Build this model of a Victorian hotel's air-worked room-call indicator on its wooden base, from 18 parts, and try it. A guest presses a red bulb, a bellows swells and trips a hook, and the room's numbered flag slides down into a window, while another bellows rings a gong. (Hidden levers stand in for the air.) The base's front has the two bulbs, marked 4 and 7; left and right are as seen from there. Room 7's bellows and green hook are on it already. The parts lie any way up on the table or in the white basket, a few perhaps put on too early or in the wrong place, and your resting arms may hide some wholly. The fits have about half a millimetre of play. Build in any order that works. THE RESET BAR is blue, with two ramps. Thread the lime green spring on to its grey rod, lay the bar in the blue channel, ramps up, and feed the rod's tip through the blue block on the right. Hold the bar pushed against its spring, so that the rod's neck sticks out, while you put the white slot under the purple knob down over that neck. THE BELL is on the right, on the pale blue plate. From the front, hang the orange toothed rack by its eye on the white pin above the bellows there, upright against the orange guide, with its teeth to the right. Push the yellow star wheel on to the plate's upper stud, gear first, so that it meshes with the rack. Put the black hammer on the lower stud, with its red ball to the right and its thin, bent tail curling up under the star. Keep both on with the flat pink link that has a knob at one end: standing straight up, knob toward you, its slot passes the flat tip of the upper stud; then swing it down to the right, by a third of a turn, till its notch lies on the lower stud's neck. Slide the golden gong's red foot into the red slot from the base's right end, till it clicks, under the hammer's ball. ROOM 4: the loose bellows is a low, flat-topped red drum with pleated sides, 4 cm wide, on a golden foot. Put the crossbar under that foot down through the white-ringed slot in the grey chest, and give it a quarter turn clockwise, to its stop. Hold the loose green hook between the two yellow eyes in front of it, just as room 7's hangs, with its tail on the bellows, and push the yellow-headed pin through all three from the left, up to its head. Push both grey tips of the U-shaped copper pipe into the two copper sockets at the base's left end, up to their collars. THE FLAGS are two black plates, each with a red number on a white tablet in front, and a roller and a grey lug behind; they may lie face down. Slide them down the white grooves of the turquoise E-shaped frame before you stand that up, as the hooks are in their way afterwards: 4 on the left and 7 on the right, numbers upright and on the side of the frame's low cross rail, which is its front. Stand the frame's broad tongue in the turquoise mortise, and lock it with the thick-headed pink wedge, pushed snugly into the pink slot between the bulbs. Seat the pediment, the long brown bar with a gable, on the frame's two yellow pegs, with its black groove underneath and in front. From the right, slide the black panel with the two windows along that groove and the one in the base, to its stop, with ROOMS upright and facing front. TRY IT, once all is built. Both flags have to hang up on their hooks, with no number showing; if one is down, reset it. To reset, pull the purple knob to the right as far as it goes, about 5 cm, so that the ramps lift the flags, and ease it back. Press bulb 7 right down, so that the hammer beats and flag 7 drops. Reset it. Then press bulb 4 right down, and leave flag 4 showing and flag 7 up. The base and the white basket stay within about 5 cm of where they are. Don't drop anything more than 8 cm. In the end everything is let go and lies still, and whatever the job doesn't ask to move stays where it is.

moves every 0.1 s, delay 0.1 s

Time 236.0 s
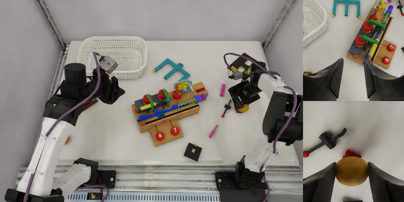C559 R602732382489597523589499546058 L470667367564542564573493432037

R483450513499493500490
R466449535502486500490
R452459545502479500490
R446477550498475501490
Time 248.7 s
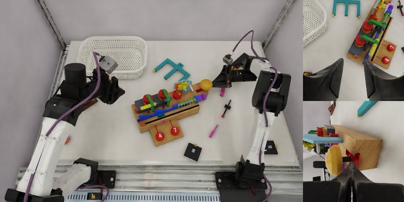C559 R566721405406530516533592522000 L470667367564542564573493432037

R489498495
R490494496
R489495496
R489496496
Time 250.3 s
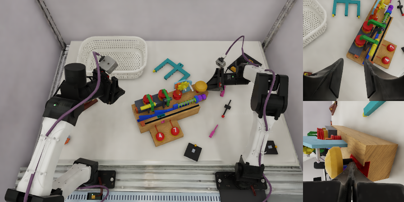C559 R557721402406530517533592521000 L470667367564542564573493432037

R492499497
R493499497
R493499497
R493499497
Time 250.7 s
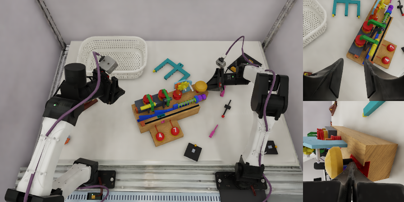C559 R557721402406530517533592521000 L470667367564542564573493432037

R493499497
R492499497
R499499496499498499500
R506499495498498499500
R516499499497498499500
R527500505497499499500
R534505508494500494500
R538510505489502488500
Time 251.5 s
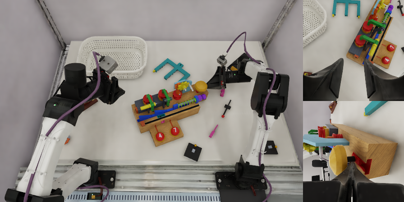C559 R562718404406531516534591524000 L470667367564542564573493432037

R529511493485502481514
R519511484483501476508
R515511475480503469514
R516505472480507463505
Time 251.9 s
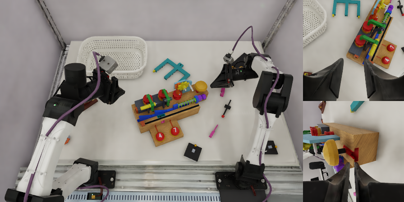C559 R569721403413548513549586513009 L470667367564542564573493432037

R516497468482512457516
R517494465484516454511
R522498467487522453517
R527504471490526452510
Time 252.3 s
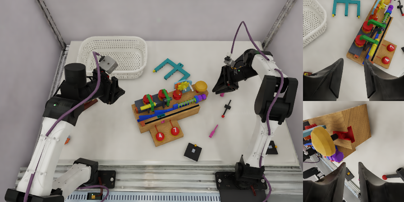C559 R570717393438578510578562497028 L470667367564542564573493432037

R533508474494531453510
R536507477498534454500
R538505482505536456500
R539503487511537458500
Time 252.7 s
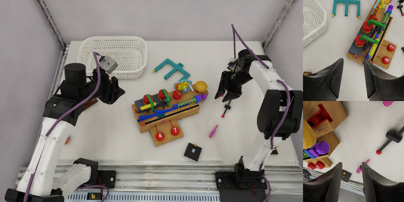C559 R576717382477596516593527474037 L470667367564542564573493432037

R535513493514532465500
R530523497516527471500
R527533500511520479500
R524536500506515485500
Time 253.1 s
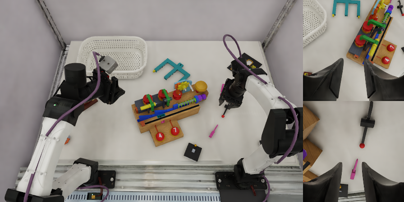C559 R580722375506596526590506457037 L470667367564542564573493432037

R520523507505511490500
R516513510505509492500
R513507510504507493500
R512507506502506493500
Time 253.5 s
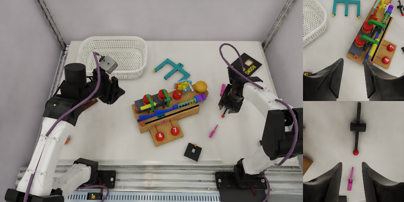C559 R582726376511595529588504453037 L470667367564542564573493432037

R512507504501506494500
R513508503501506494500
R511508502500505494500
R508507500499503495500
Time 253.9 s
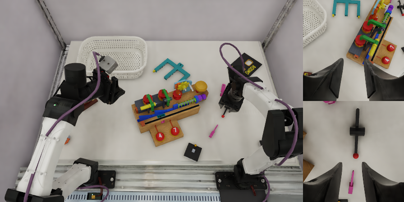C559 R584727377514594530587503450037 L470667367564542564573493432037

R505505499499502497500
R503502499
hold
hold
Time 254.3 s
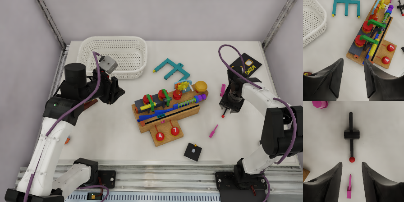C559 R585728377518594529586500448037 L470667367564542564573493432037

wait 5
R500507504501499500500
R501514509503499500500
R501520509
R502523508
